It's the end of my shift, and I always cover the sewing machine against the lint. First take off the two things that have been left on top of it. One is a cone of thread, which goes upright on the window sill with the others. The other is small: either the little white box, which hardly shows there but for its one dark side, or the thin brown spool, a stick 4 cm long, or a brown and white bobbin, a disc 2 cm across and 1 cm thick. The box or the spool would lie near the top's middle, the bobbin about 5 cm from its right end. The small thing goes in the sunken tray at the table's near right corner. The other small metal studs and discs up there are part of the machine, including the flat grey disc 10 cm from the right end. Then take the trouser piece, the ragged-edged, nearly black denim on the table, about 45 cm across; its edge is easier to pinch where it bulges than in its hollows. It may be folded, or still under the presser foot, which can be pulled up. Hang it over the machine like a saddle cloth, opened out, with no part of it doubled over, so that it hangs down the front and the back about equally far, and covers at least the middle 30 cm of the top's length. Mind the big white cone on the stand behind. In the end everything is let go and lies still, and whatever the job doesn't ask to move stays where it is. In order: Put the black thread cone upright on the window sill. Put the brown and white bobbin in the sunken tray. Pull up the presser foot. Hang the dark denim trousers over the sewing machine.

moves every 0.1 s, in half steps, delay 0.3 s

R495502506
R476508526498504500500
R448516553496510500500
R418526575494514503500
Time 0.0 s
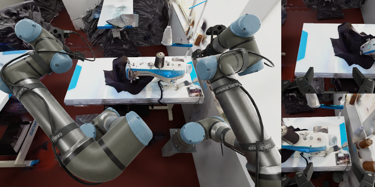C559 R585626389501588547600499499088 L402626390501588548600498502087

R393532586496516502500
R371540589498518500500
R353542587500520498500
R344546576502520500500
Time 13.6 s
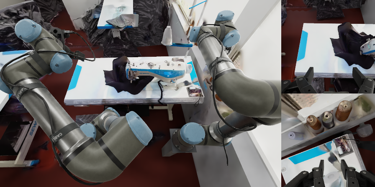C559 R617661417515599495466501406042 L402626390501588548600498502087

R361508512505530514500
R368508505503528512500
R386506500503524510500
R411504496501518508500
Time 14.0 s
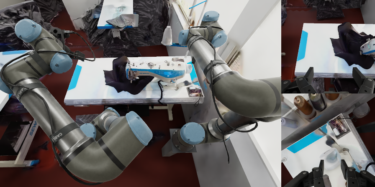C559 R591662421507600499449503414042 L402626390501588548600498502087

R443502495501512506500
R476502498
R494502499
hold
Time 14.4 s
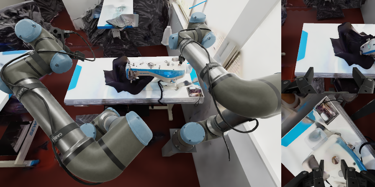C559 R572663421501600500437500422042 L402626390501588548600498502087

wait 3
R500512500500500500492
R500524498500500500492
R502534498500500500492
R502534498
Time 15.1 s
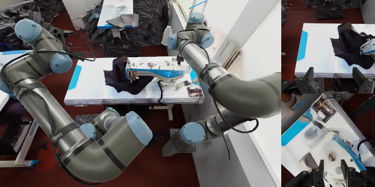C559 R570664421500600500436500423042 L402626390501588548600498502087

R502524500
R500516498
R500514498
R500514498
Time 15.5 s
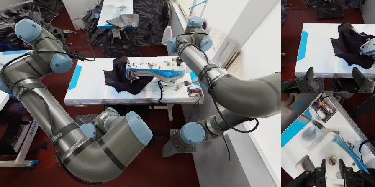C559 R570668421500600500436500423034 L402626390501588548600498502087

R500508500
R500504500500500500466
R500502500500500500466
R500502500500500500466
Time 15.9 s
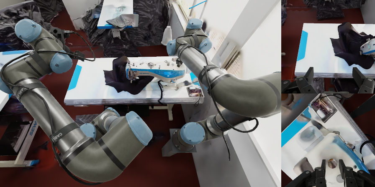C559 R570671420500600500436500423034 L402626390501588548600498502087

R500502500500500500480
R500502500500500500480
R500502500500500500480
R500500500
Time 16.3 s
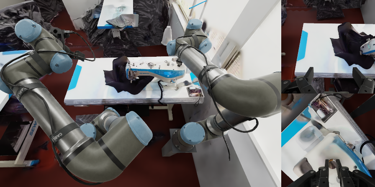C559 R570671420500600500436500423020 L402626390501588548600498502087

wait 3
R504490496
R509478491
R524456478500506500490
R535438467502514500490
R550432452502526500490
R557434445502532500490
R559440443500534500490
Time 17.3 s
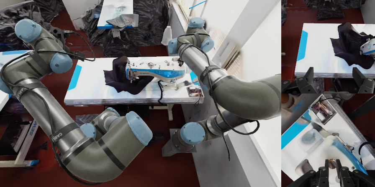C559 R573667418500600499434500425020 L402626390501588548600498502087

R557442445500532500490
R543456460500524500490
R532468471502518500490
R513484489502508500490
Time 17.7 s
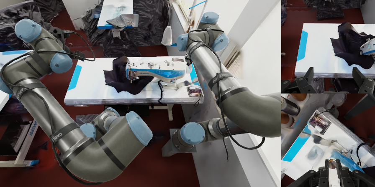C559 R582656408500600499421500439020 L402626390501588548600498502087

R508490495
hold
hold
hold
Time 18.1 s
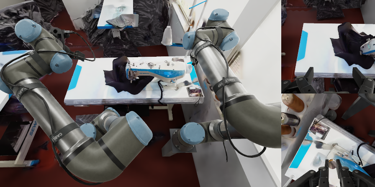C559 R587651403500600500415500447020 L402626390501588548600498502087

hold
R502508504500502500490
R511540509500508500490
R523584516500518500490
R537628515500526500490
R549658510500532500490
R558680493500536500490
R562690475498538500490
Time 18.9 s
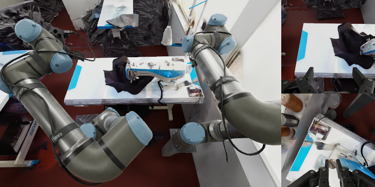C559 R590660405500600500412500453020 L402626390501588548600498502087

R560686455498540500490
R557672439500538500490
R550652427500536500490
R542624426500530500490
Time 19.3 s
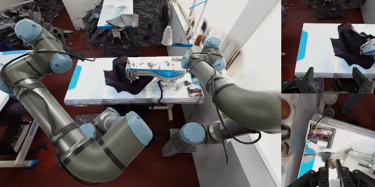C559 R600692403500600500404500474020 L402626390501588548600498502087

R531592437498524500490
R518556456500516500490
R506524479500508500490
R501506494
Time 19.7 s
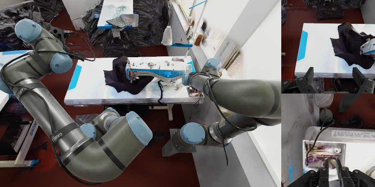C559 R609719391500600500400500495020 L402626390501588548600498502087

hold
hold
hold
R498512498
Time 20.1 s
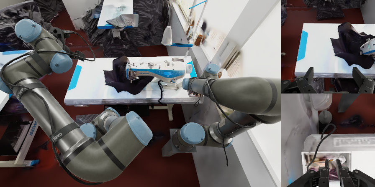C559 R611723387500600500400500500020 L402626390501588548600498502087

R498524498
R498530496
R500524498
R498518498
R498512498
R498508496
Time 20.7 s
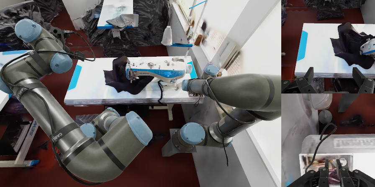C559 R611727387500600500400500500020 L402626390501588548600498502087

R500504498500500500514
R500502498500500500508
R500502500500500500508
hold
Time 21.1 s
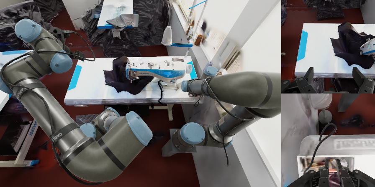C559 R611729387500600500400500500020 L402626390501588548600498502087

hold
hold
hold
hold
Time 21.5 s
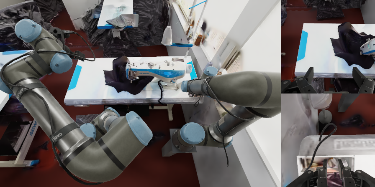C559 R611729387500600500400500500028 L402626390501588548600498502087

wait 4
R500488500 L500500500500500500460
R500476500 L500500500500500500460
R500468502 L500500500500500500460
R501466506 L500500500500500500460
R501466506 L500500500500500500467
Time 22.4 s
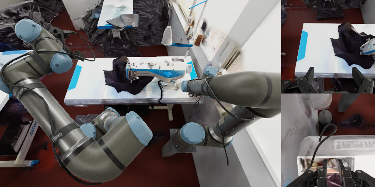C559 R611728387500600500400500500028 L402626390501588548600498502077

R501464508 L500500500500500500476
R501464508 L500500500500500500492
R501464508
R501464506
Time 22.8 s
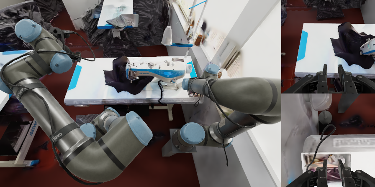C559 R611723387500600500400500500028 L402626390501588548600498502025

R501464506
R501472506
R501472508
R501472508
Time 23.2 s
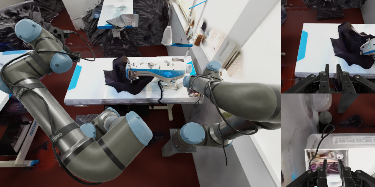C559 R611718388500600500400500500028 L402626390501588548600498502020

R501464510
R501464510
R501464510
R501464510
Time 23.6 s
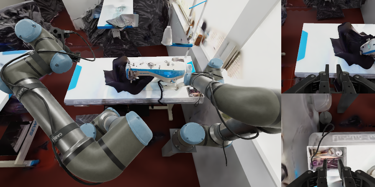C559 R611713389500600500400500500028 L402626390501588548600498502020

R501464508
R501464510
R501464508
R501464508
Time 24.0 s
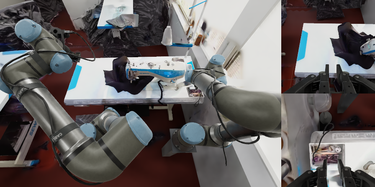C559 R611706390500600500400500500028 L402626390501588548600498502020

R501464508
R501464508
R501464508
R501464508
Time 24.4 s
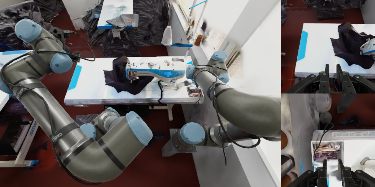C559 R611700391500600500400500500028 L402626390501588548600498502020

R501464510
R501464508
R499464508500500500512
R499464506500500500512
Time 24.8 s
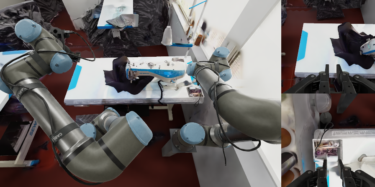C559 R611695392500600500400500500028 L402626390501588548600498502020

R499464508500500500512
R499462508
R497462508
R497462506
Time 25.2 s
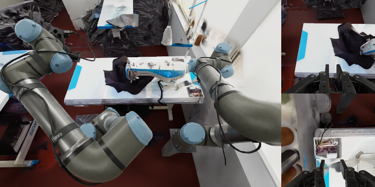C559 R611689393500600499400500500039 L402626390501588548600498502020

R497464506
R499466506
R495466508502504500500
R491468509
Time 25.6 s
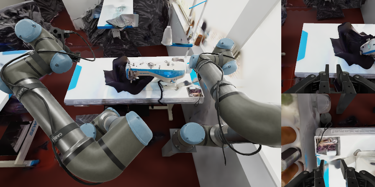C559 R611683394500600499400500500040 L402626390501588548600498502020

R487466509500506500500
R487466507500506500500
R487466507500508500500
R485468507502506500500
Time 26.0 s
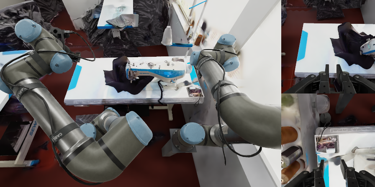C559 R610677395500600500400500502040 L402626390501588548600498502020

R485466509502506500500
R487470507
R487470507500506500500
R485472507500506500500
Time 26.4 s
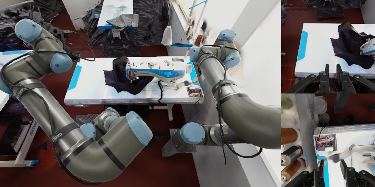C559 R607672397500600499400500506040 L402626390501588548600498502020

R481468510500508500500
R481470508500508500500
R481470508500508500500
R481470508502508500500
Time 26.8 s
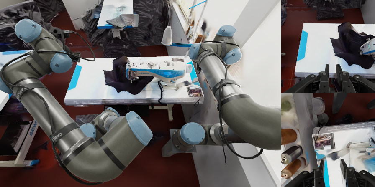C559 R604667398500600499401500510040 L402626390501588548600498502020

R481470510502508500500
R481470508502508500500
R481470508500508500500
R481472508500508500500
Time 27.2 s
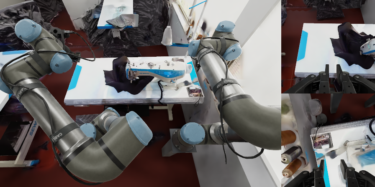C559 R601663399500600499401500514040 L402626390501588548600498502020

R483472508500508500500
R485476507500506500500
R487478507500506500500
R489480507
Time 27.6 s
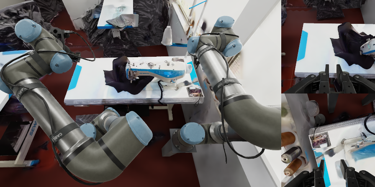C559 R598658400500600500402500520040 L402626390501588548600498502020

R488482505500506500500
R490484505
R490486505502504500500
R492486503502502500500
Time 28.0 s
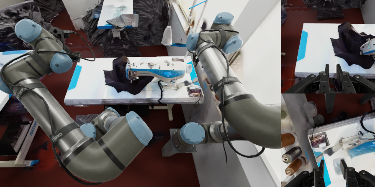C559 R596655401500600499403500523040 L402626390501588548600498502020

R490486503500504500500
R492486503
R494490503
R496492502502502500500
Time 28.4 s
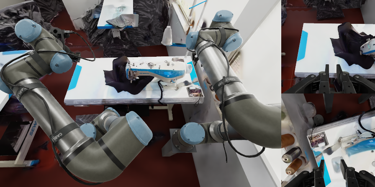C559 R594652402500600500403500526040 L402626390501588548600498502020

R494492503
R494490503
R494490503
R496490502500502500500
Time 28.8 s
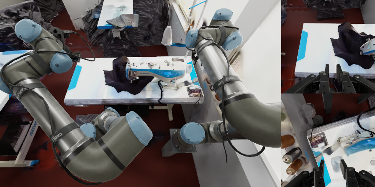C559 R593651402500600499404500527040 L402626390501588548600498502020

R496490502
R496492502
R496494502
R496494502500502500500
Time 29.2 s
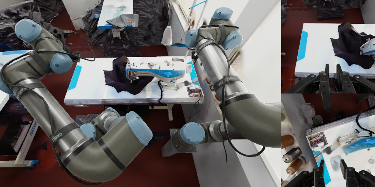C559 R592650403500600500404500528040 L402626390501588548600498502020

R496492500
R496492500
R496492502
R496492502502502500500
